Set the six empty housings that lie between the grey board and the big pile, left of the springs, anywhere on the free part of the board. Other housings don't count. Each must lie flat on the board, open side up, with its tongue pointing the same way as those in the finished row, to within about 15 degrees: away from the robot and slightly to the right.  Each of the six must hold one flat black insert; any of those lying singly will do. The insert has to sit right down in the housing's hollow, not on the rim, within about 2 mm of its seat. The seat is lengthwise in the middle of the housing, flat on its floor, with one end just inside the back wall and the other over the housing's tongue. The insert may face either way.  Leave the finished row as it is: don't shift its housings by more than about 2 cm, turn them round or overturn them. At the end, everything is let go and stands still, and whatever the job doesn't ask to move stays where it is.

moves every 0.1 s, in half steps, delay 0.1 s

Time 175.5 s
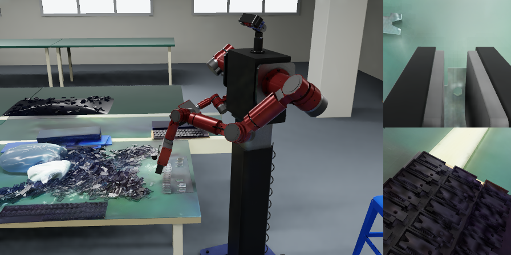C520 R471693805415540467454472584078e595656853 L459707666470595500500501600008e542647637

L504500501e503504499
L513502507502504501500e510518501
L524502511502510501500e522534504
L535504508502512501500e531546507
L542504500502512501500e541556510
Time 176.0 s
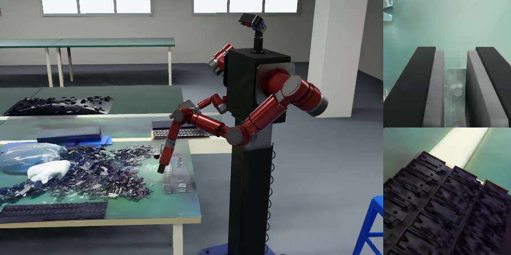C520 R471693805415540467454472584078e595656853 L462706667469595501505500600008e545652638

L551502488502510501500e551562512
L559502477502506501500e559564515
L567506462e565562515
L570510453502498501500e565556515
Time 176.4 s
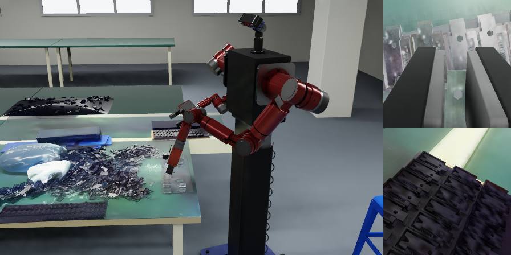C520 R471693805415540467454472584078e595656853 L474706662468595503511500599008e555664640

L570510446501494498500e563548514
L567512450499494496500e552536514
L554510462499494496500e541526510
L534508476e525516507
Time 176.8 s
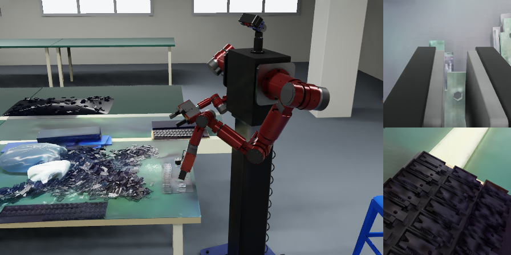C520 R471693805415540467454472584078e595656853 L487707652470595502508500600008e567672643

L513504492e512506502
hold
hold
hold
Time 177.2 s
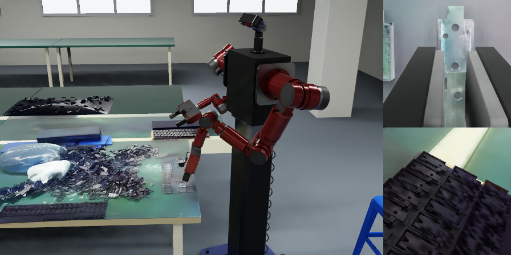C520 R471693805415540467454472584078e595656853 L490708650470595502507500600008e569674644

hold
L485510501e494496498
L456528503e480488495
L454530503e479486494
L478514501e488492498
L496502499
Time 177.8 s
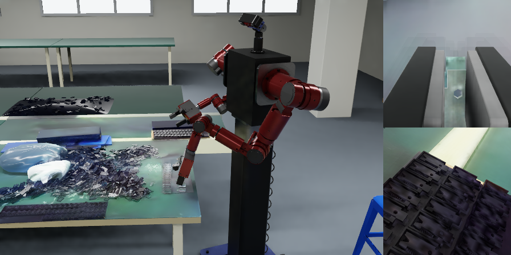C520 R471693805415540467454472584078e595656853 L483713650470596502507500600008e566672643

hold
hold
hold
L500500500500498500514
L500500500500498500506
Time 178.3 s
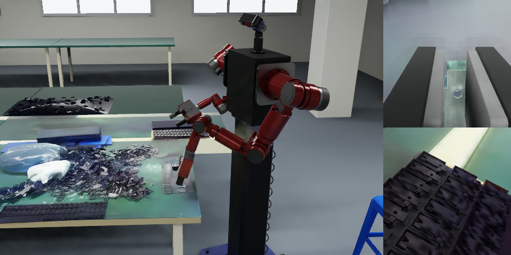C520 R471693805415540467454472584078e595656853 L483713650470595502506500600013e566672643

hold
hold
hold
hold
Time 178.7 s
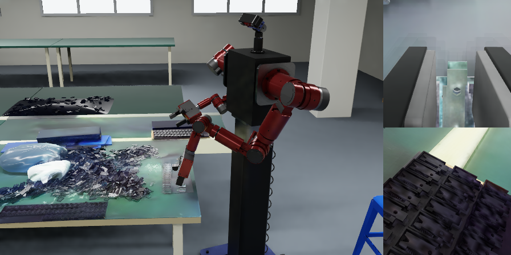C520 R471693805415540467454472584078e595656853 L483713650470595502506500600015e566672643

hold
L500488500
L500478500
L500472500499500502522
L502472501499502502522
L502484501502502501507
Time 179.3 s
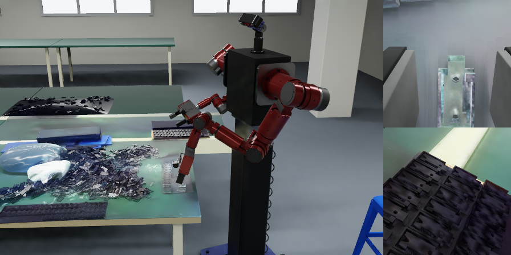C520 R471693805415540467454472584078e595656853 L484709650470595501506501600033e565671643

L500496500
hold
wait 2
L484500503499500504500e492496497
L443500510499502510500e477484492
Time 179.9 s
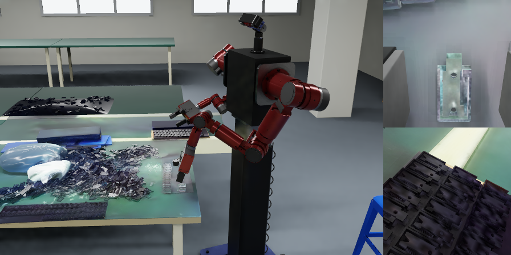C520 R471693805415540467454472584078e595656853 L483707650469595502507500600037e564670643

L403502516500506517500e461472484
L383500518501506522500e452462479
L388498511501504522500e453460477
L411496504503502516500e460464481
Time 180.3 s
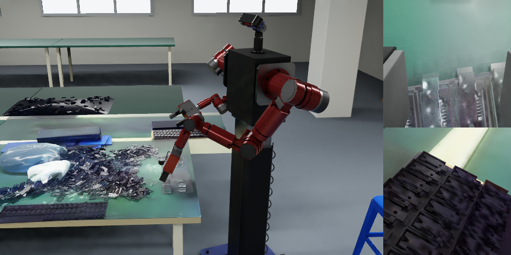C520 R471693805415540467454472584078e595656853 L462708654457590504510500599037e557665640

L443498499503500510500e474474489
L480498497e491490495
hold
hold
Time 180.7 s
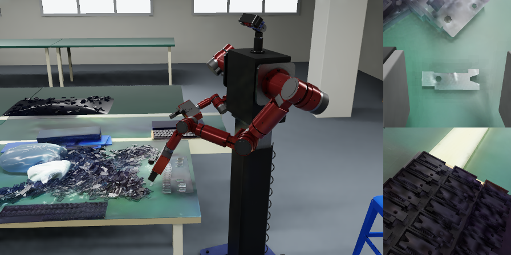C520 R471693805415540467454472584078e595656853 L452708655451587506511500599037e552660638

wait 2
L496508501
L489516500
L489518500
L492518499
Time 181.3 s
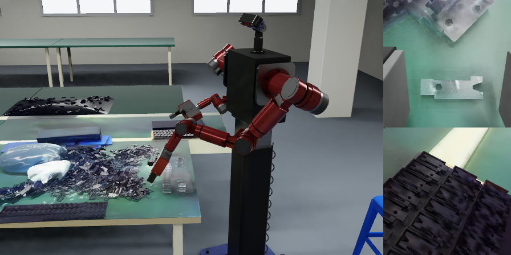C520 R471693805415540467454472584078e595656853 L451710655451587506511500599037e552660638

L494520500
L493520502
L496514501
L498506499
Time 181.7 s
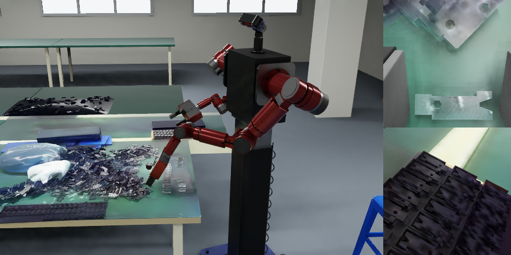C520 R471693805415540467454472584078e595656853 L450714655451587506511499599037e551659638

L500502500498502499490
L500500500500502500490
hold
hold
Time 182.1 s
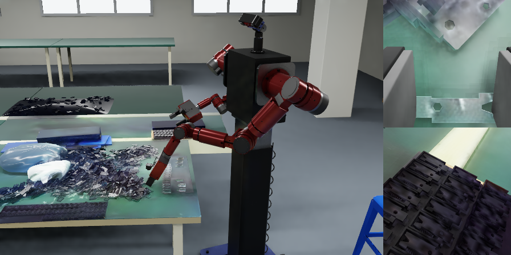C520 R471693805415540467454472584078e595656853 L449714655451587506512500599031e551659637

hold
L499498502500512500506
L501496503500526500500
L498496499499530502500
L499498497499528502500
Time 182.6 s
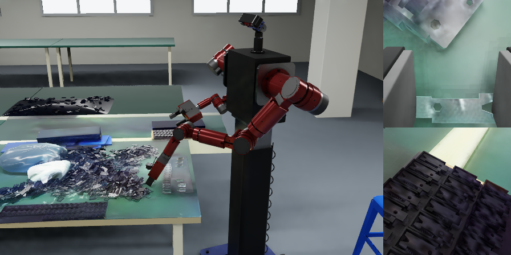C520 R471693805415540467454472584078e595656853 L450714656453587513525499597031e550658635

L501498498498528499500
L499498497498530499500e485480469
L499496497500530500500
L499498496500528500500
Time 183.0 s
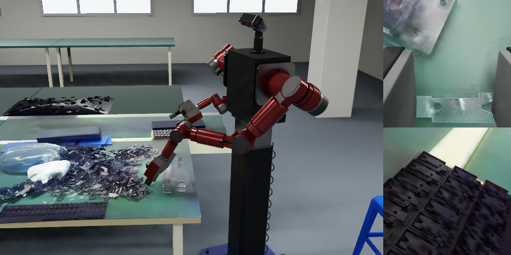C520 R471693805415540467454472584078e595656853 L450714656457587523547500589031e548655630

L499498497499528502500
L498496499499530502500
L498498499500530500500
L499500497500528500500
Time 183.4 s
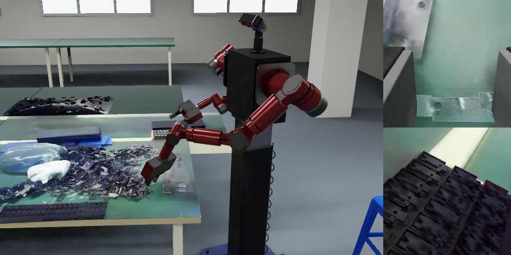C520 R471693805415540467454472584078e595656853 L450714656463587532566500575031e544650626

L501500498500514500514
L498498499500502500506
L500500500500500500500
L500500500
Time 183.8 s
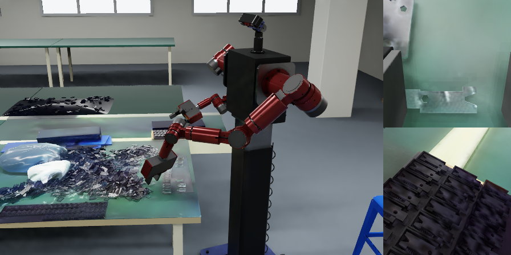C520 R471693805415540467454472584078e595656853 L452713657466587535570499571038e544648625

L505494504
hold
hold
hold
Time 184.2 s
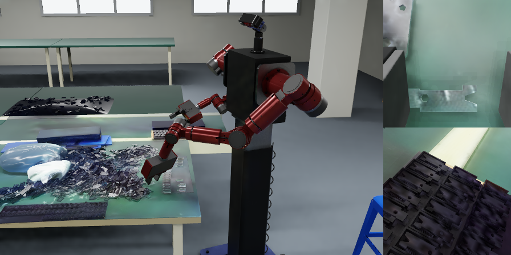C520 R471693805415540467454472584078e595656853 L452713657465587534570500571037e544648625

hold
L498488499
L500478500
L501472498500498500479
L504474495500498500479
L505474493500500500492
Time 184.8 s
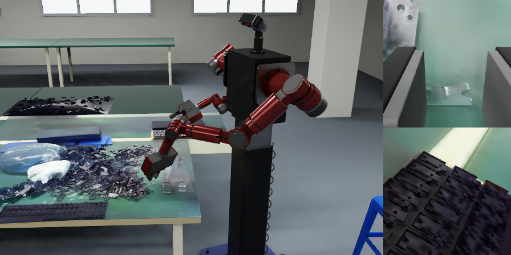C520 R471693805415540467454472584078e595656853 L452708657466587534570500572020e544648624

L505476491
L505474493
L506474494
L506474494
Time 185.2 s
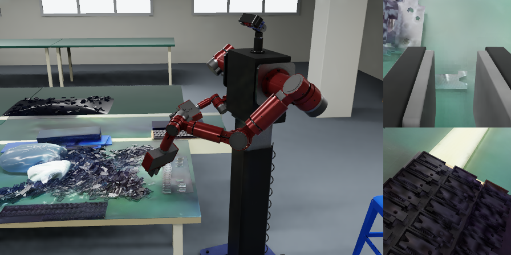C520 R471693805415540467454472584078e595656853 L454703655466588534570500571015e544649622

L505476493
L502486494516460485500
L501496498533420467500
L501498504538412465500
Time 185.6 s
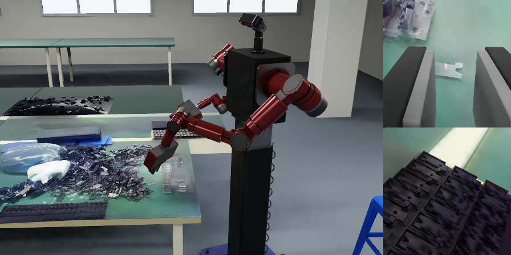C520 R471693805415540467454472584078e595656853 L455699654466588534551487585015e545649623

L498498506536412466500
L501500504536412464500
L500498506536414464500
L500498506519452481500
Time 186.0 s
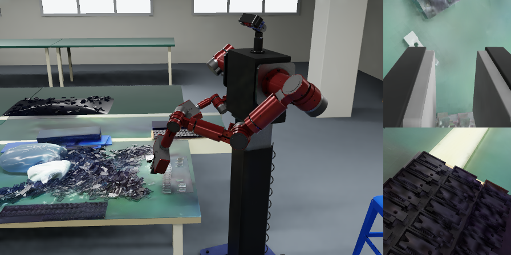C520 R471693805415540467454472584078e595656853 L455699654466588535479457588015e545650630

L498498506505492498500
L500502500
hold
hold
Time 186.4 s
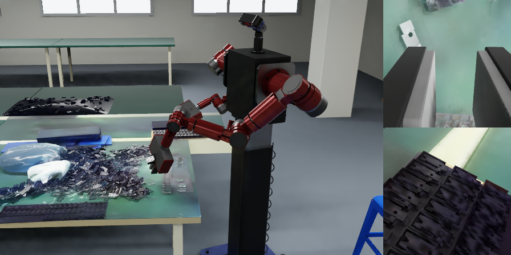C520 R471693805415540467454472584078e595656853 L454699655466587536466454582015e545650632

L501504503496500499500e499500502
L506516506489496494500e497498508
L510530512483492490500e495494513
L512538515475488487500e492492516
L509538510465484490500e490488522
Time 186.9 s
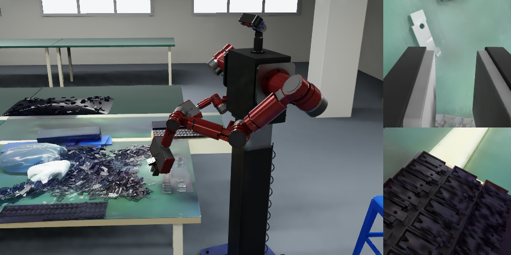C520 R471693805415540467454472584078e595656853 L456703656470592525460464584015e544649634

L505530504461482497500e491488526
L499522502461482503500e492488527
L494512500461484507500e492486527
L488500498464486513500e492486527
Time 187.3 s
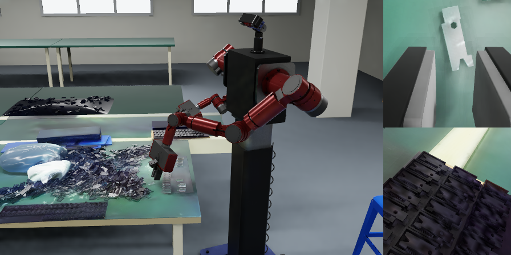C520 R471693805415540467454472584078e595656853 L456709656470595493446489584015e542647639

L484490498471488517500e496490524
L487488500478492515500e498494516
L493492502488496509500e499496510
L497496501e499498504
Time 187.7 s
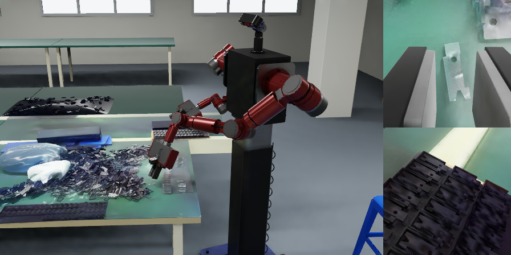C520 R471693805415540467454472584078e595656853 L453708655461588472440500580015e541645643

hold
hold
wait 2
L497510497
L491518495
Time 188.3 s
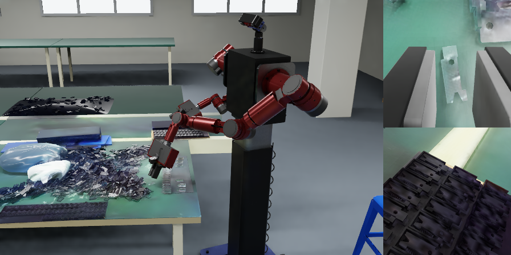C520 R471693805415540467454472584078e595656853 L453708655461587471440500580015e541645644

L491518495
L494518494500502500500
L494518494
L496520494
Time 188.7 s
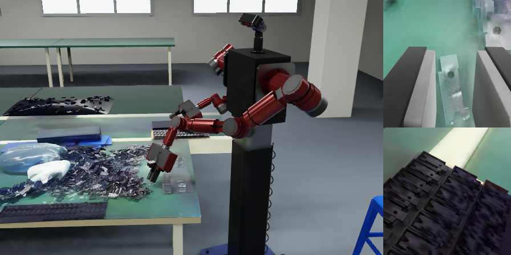C520 R471693805415540467454472584078e595656853 L451712654460587471441500581015e540643645

L496512499
L496506499
L498502499500500500495
L500500500500500500495
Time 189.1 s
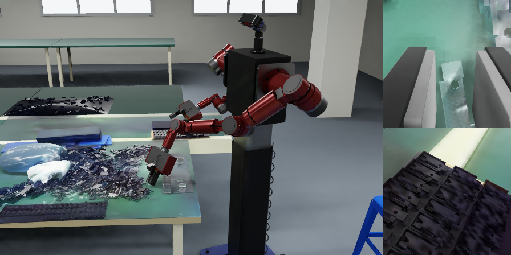C520 R471693805415540467454472584078e595656853 L450715654461587471441500581013e540642646

L500500500500500500495
L500500500500500500495
L500500500500500500495
L500500500500500500495
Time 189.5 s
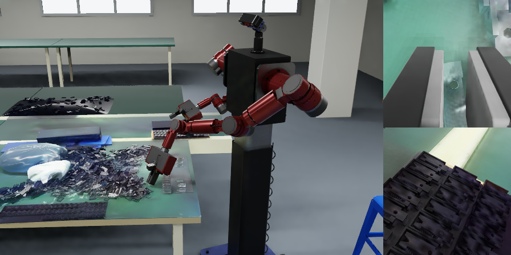C520 R471693805415540467454472584078e595656853 L450715654461587471441500581009e540642645

L500500500500500500495
L500488500500500500508
L500478500
L503474499
L508474496
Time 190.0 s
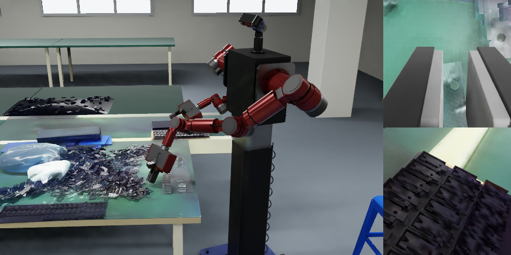C520 R471693805415540467454472584078e595656853 L451711654461587471441500581009e540643645

L508476496e510518495
L508478496e509516499
L508478501
L508476496
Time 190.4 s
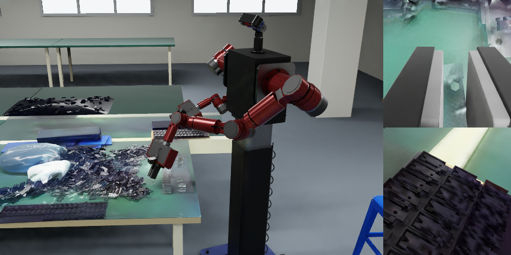C520 R471693805415540467454472584078e595656853 L452706653461587471441500581009e541646643

L508476496
L508476496
L508474496
L508476496
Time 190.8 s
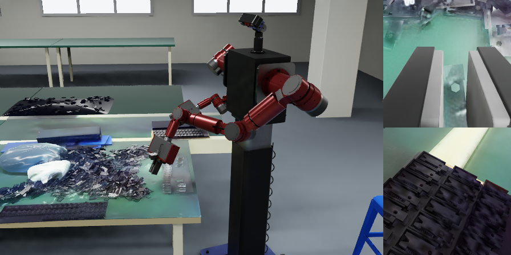C520 R471693805415540467454472584078e595656853 L454700652461587471441500580009e542647641

L504488499
hold
hold
hold
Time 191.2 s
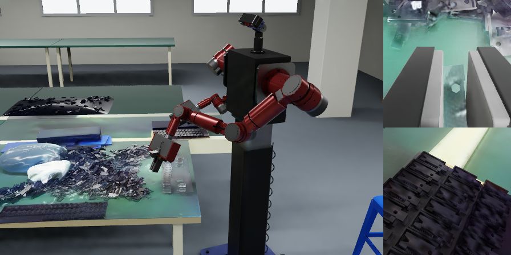C520 R471693805415540467454472584078e595656853 L455698652461587471441500581009e542648641

L503502499500502500500e503504499
L509510499501508498500e509516493
L519522500504516495500e518530485
L529530497507522492500e527542478
L536536494507528492500e538552471
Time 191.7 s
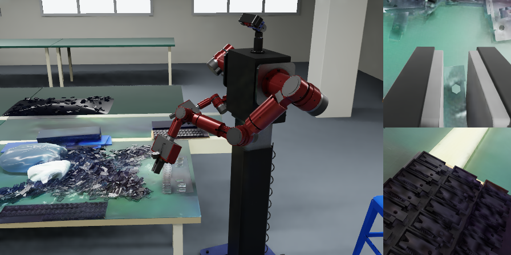C520 R471693805415540467454472584078e595656853 L457701652460589477449499586009e545652638

L545536488506532494500e548558466
L553534483506534496500e558562463
L557528476504536499500e566562464
L563522472504538501500e572560464
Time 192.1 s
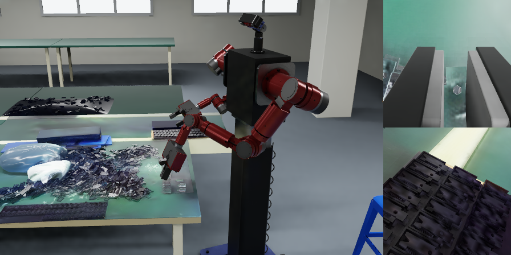C520 R471693805415540467454472584078e595656853 L467707650459591491473497596009e556664632

L566518469501536503500e574552465
L565508466500534506500e575546467
L563502465497532508500e572538471
L559498470495528507500e564530474
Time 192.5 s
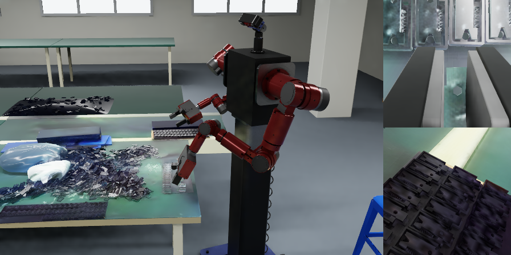C520 R471693805415540467454472584078e595656853 L480708643455589504501496600009e571675625

L549498475495522507500e554522481
L537496479496516505500e541516485
L524498487497510501500e522508491
L508500496e508502496
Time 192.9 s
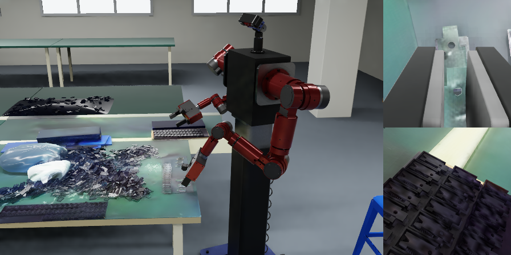C520 R471693805415540467454472584078e595656853 L490707639452587508516500599009e581679621

hold
hold
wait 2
L485510501500492500500e495500509
L457526506500482500500e482496527
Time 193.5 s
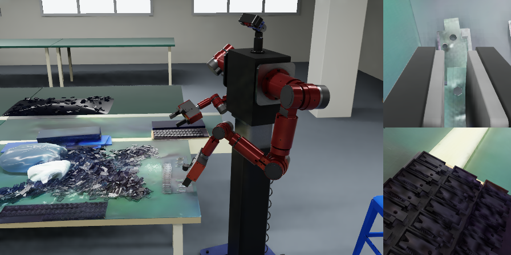C520 R471693805415540467454472584078e595656853 L490708638452587508516500599008e581679621

L454528509500482500500e478496532
L478514507500492500500e490498516
L495502502
hold
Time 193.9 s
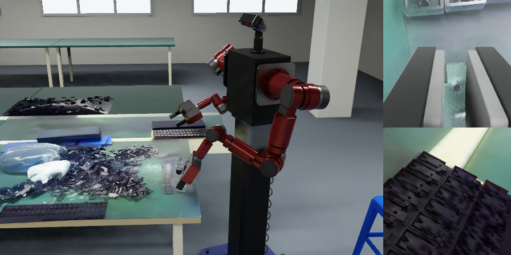C520 R471693805415540467454472584078e595656853 L483712640451587503507500600008e578679625

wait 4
L502500501
L504500499
hold
hold
hold
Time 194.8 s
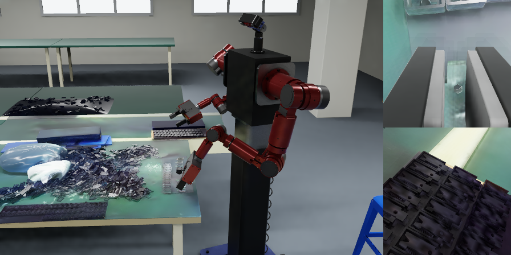C520 R471693805415540467454472584078e595656853 L483712639451587503507500600008e578679625

hold
L500500500500500500514
L500500500500500500506
hold
hold
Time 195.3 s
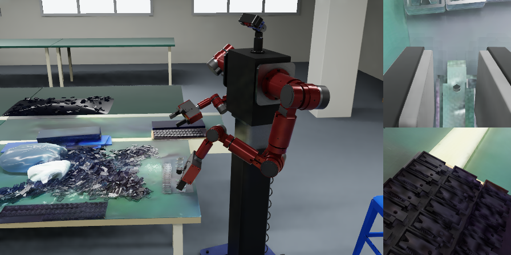C520 R471693805415540467454472584078e595656853 L484712639451587503507500600016e578679625

hold
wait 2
L500490500
L500478500
L502472501501500503540
